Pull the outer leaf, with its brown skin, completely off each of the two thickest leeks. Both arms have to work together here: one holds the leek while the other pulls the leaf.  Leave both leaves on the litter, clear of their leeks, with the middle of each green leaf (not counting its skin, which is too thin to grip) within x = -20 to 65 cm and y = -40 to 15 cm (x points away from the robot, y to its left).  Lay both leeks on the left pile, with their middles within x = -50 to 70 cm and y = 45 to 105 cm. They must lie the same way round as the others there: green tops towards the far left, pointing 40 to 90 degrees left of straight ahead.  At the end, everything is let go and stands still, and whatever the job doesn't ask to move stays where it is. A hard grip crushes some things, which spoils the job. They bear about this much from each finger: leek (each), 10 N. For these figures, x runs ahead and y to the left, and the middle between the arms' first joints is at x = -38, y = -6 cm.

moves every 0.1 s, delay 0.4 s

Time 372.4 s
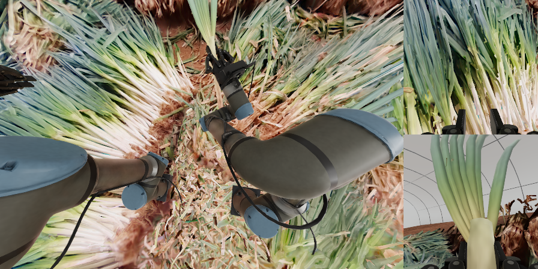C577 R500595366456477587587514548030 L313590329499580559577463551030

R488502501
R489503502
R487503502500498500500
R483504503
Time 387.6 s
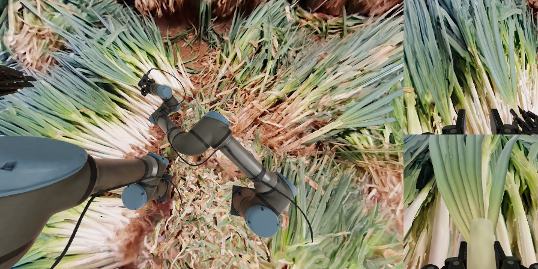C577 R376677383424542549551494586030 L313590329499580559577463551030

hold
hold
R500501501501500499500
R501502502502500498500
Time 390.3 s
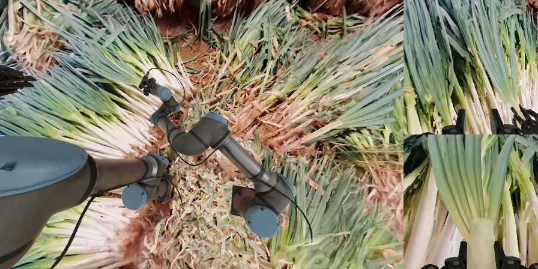C577 R378680387429543556551476583030 L313590329499580559577463551030

R499502501502500499500
R499501502
R499501502
R499502501502500499500
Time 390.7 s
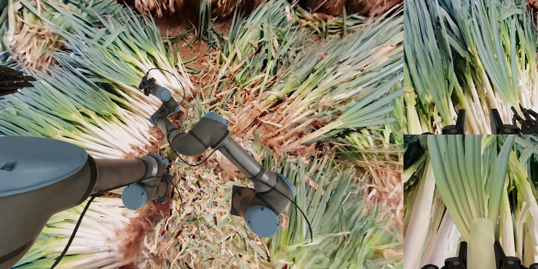C577 R379681388430543558551473582030 L313590329499580559577463551030

R500502501
R500502501
R499502500
R499502501
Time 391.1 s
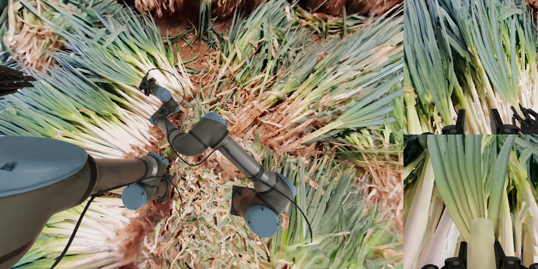C577 R379681389431542558551471581030 L313590329499580559577463551030

R499502501501500501500
R499503501
R499502500
R499501500
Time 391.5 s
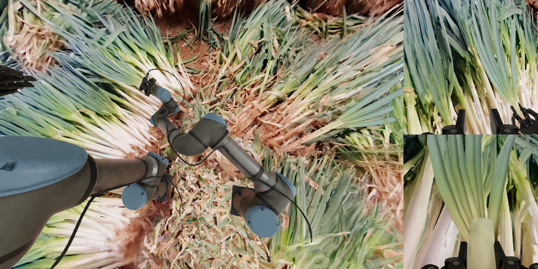C577 R379682389431542559551469581030 L313590329499580559577463551030

R499501500
R499502500
R500500500
hold
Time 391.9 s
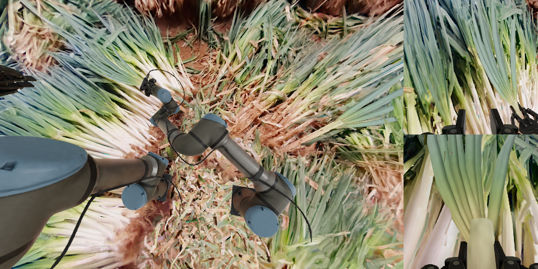C577 R378683389431541559551469580030 L313590329499580559577463551030

hold
hold
L500503503499499500500
L497511513496499501500
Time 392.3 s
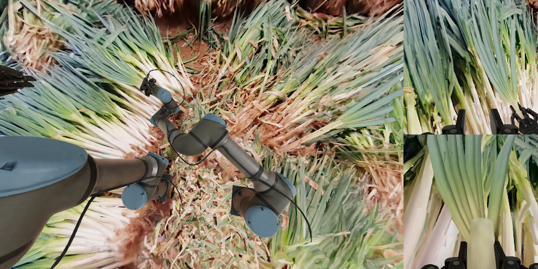C577 R378683389431541560551469580030 L313590329499580559577463551030

L494523528492499502500
L492535544487500504500
L493545559485499506500
L496553573483498509500
L504559585484496512500
L514563594485496516500
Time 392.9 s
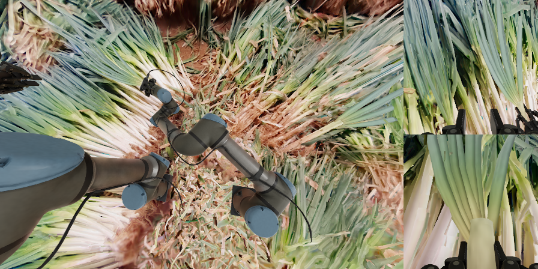C577 R378683389431541560551469580030 L312597337497585552577469555030

L527565600488495518500
L540564601491495520500
L552560597494495520500
L561555587497495520500
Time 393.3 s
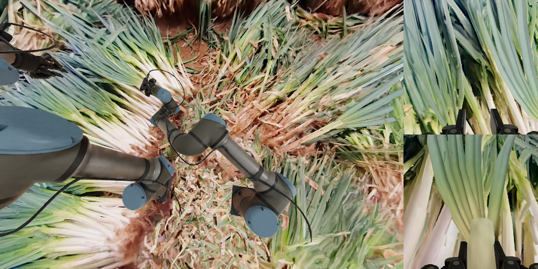C577 R378683389431541560551469580030 L312618367482593533578493563030

L564548574500496518500
L561541559502497516500
L551530543503498512500
L533519525502499508500
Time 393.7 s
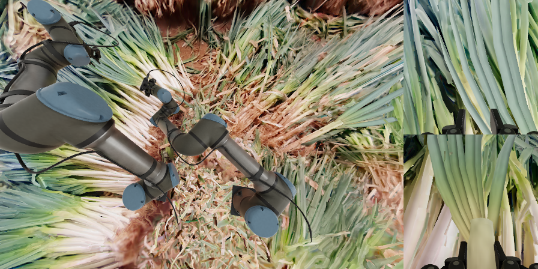C577 R378683389431541560551469580030 L329640402457588522572518567030

L515508510501499503500
L504502502
hold
hold
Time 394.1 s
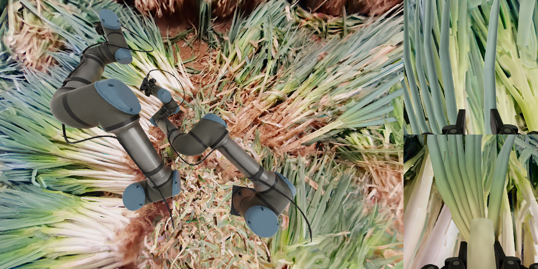C577 R378683389431541560551469580030 L348653420442578523566528570030

hold
L497502502
L495505504499500500500
L493508504
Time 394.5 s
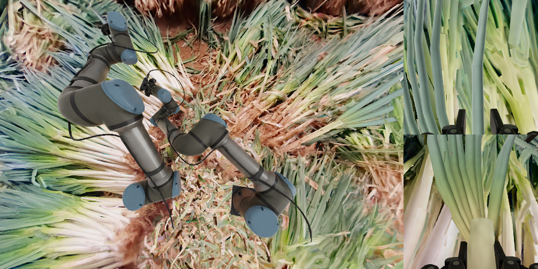C577 R378683389431541560551469580030 L349653420442578523565528570030

L493508504498500499500
L492508503
L493508504498499499500
L495506501
L496505502
L495506501499500499500
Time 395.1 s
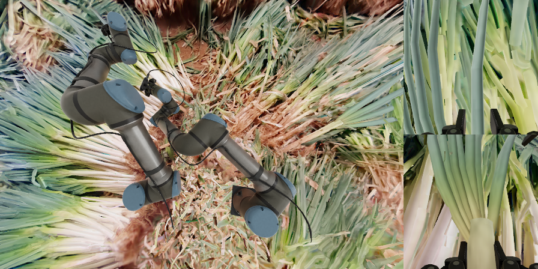C577 R378683389431541560551469580030 L346655422442579522566529570030

L495507502
L495506502
L497504502
L496504501
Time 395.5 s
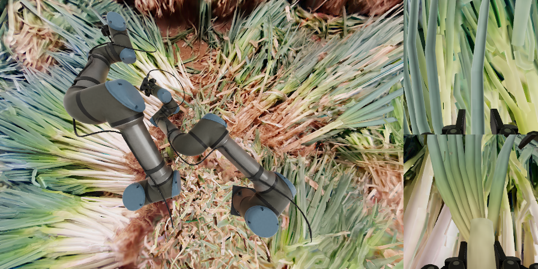C577 R378683389431541560551469580030 L345657423443579520565529570030

L497504501499500499500
L496505501
L497505501
L497504500
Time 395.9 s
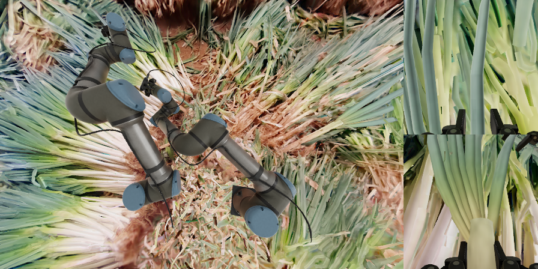C577 R378683389431541560551469580030 L344659424443580520565529570030

L497504501
L497503501499499500500
L497503501
L498502500
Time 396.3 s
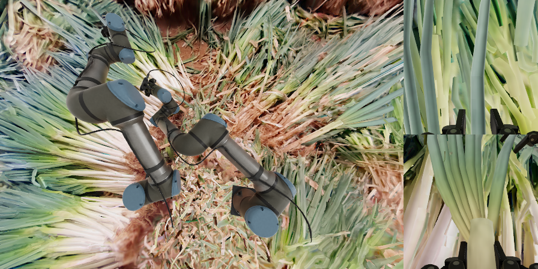C577 R378683389431541560551469580030 L342660424444580519566529569030

L499503500
L498503500
L498503501
L497503501
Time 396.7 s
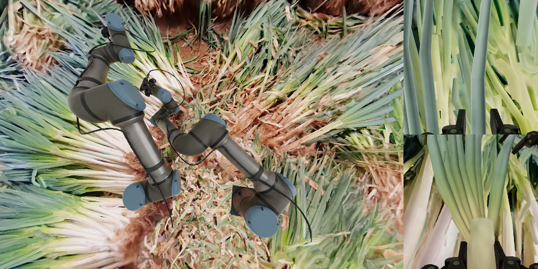C577 R378683389431541560551469580030 L342661424444581518565530570030

L498503501
L497503500
L498502501
L497503501499500499500
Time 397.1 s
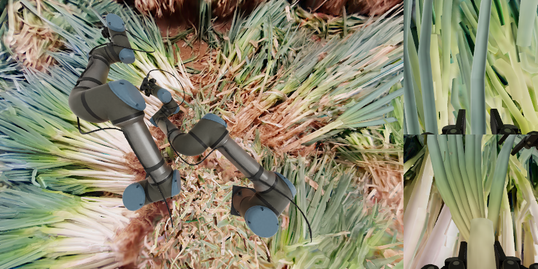C577 R378683389431541560551469580030 L341661425444581518565530570030

L498503500
L499503500
L500501499
L500501500
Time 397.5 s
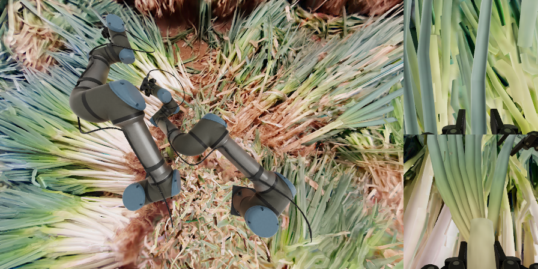C577 R378683389431541560551469580030 L341662425444581518565530570030

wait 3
L500500500500500500483
L500500500500500500483
L500500500500500500484
hold
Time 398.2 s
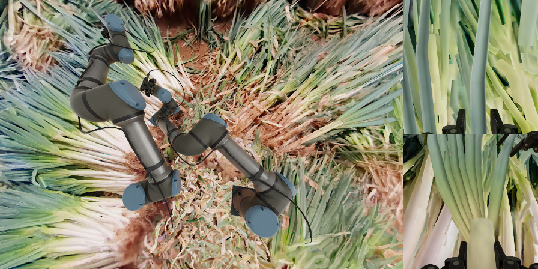C577 R378683389431541560551469580030 L340663425444581517565530569030

hold
hold
hold
hold
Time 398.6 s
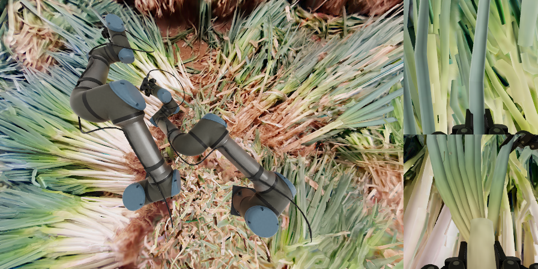C577 R378683389431541560551469580030 L340663425444581517565530569013

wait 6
L501500502500502500500
L503499504500504501500
L504499506499505501500
L505499505499505501500
L505500505499505501500
L505501504500505501500
L506500504499505501500
L506500504499505501500
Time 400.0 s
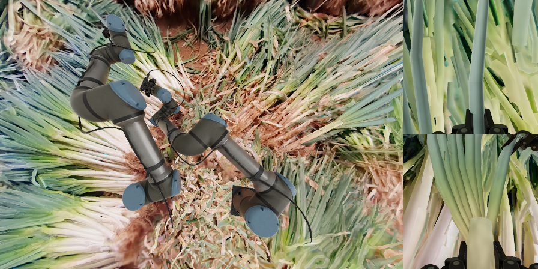C577 R378683389431541560551469580030 L341663426444581519569532566013

L506496507499505501500
L505492511499504501500
L503483516500502500500
L501478518
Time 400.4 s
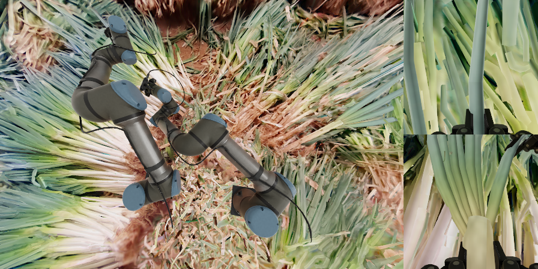C577 R378683389431541560551469580030 L343663428444580522572533561013

L500474520504502494500
L500471521506503491500
L498474515510504486500
L498476509511504485500
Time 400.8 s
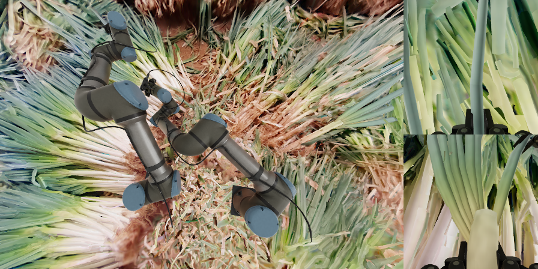C577 R378683389431541560551469580030 L344658433445580523574534559013

L498484500512505483500
L499482498511506483500
L500482492511506483500
L501479490511506483500
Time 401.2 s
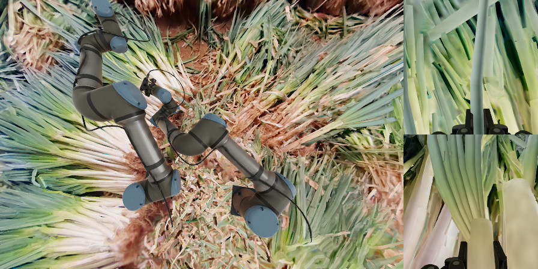C577 R378683389431541560551469580030 L344649438459584534580516558013

L504467482509506485500
L506457478506506486500
L509447475501505491500
L510446476498504495500
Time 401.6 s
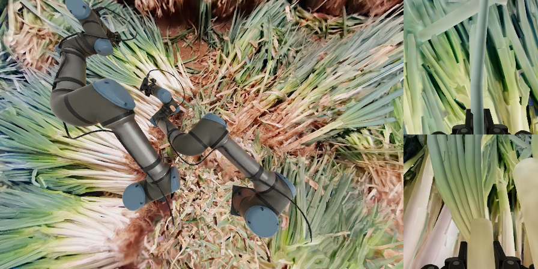C577 R378683389431541560551469580030 L344644437480585548585490552013

L512444477496502500500
L512443478495502501500
L512443479495501502500
L513443480495502501500
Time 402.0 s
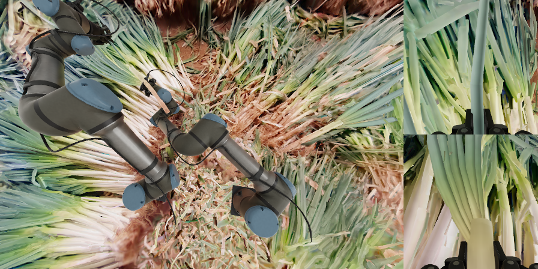C577 R378683389431541560551469580030 L347627428495585552586477546013

L512448482496502501500
L511454484497502500500
L507473491
L504487496
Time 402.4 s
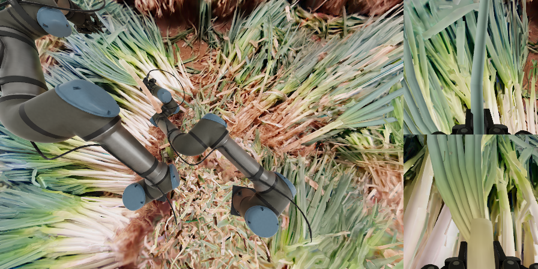C577 R378683389431541560551469580030 L351607420495589546587481546013

L502497500
L502498500
L501498500
L501498500
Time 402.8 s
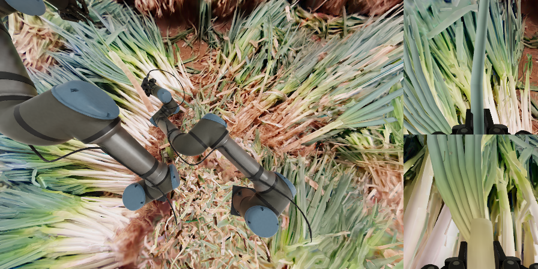C577 R378683389431541560551469580030 L353596416495590544587483545013

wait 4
R500499500500500500518
R500498500500500500518
R497498496500499500518
R494498491500498500506
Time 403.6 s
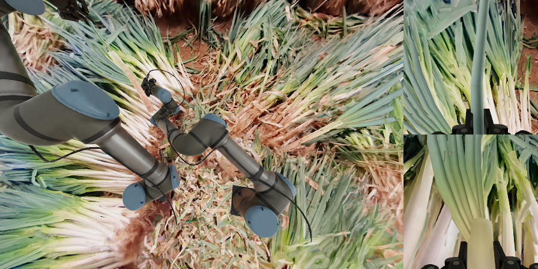C577 R378683389431541560551469580030 L353596416495590544587483545013

R492498486500497500500
R490498485500496500500
R492497488
R492497489501497501500
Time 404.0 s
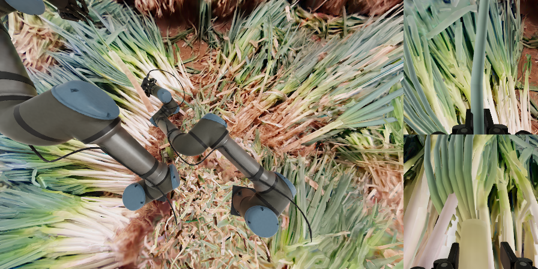C577 R378683388430541559550469581048 L353596416495590544587483545013

R492498487
R492498488500497501500
R491499487
R491498487500497500500
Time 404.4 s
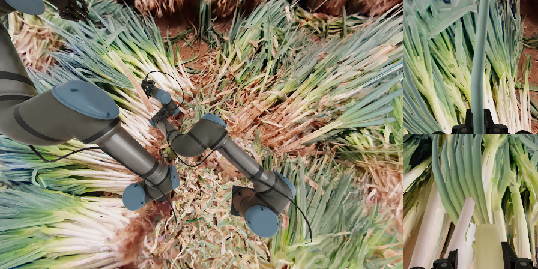C577 R375683384428541556547469583048 L353596416495590544587483545013

R492498489
R493495489501497500500
R493492488
R493489486500497501500
